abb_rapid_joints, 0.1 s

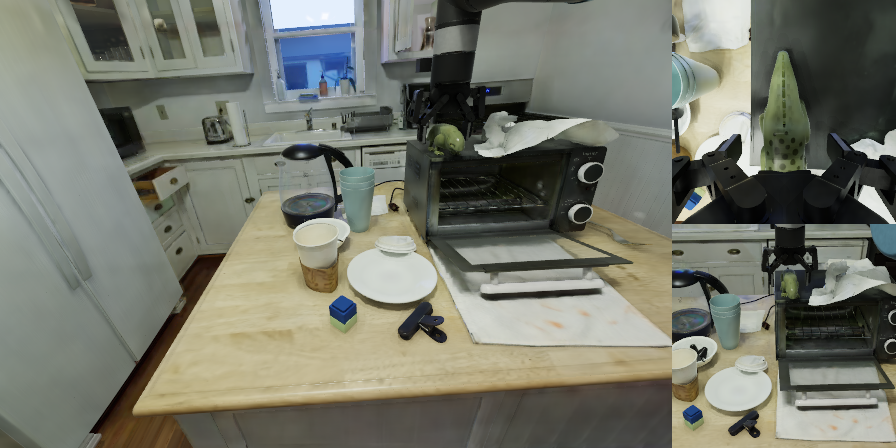R joints -202 -61 70 -99 -90 13, 694 -135 234, 0 0 -100, -58 -82 0, 85. Camera 377 410 350, 71 -53 -46, -63 -78 -7
MoveAbsJ [-201.9,-61.1,69.6,-98.6,-90.0,13.4], vmax, fine, tool0;
g_MoveTo 85.0;

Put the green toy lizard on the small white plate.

g_MoveTo 81.0;
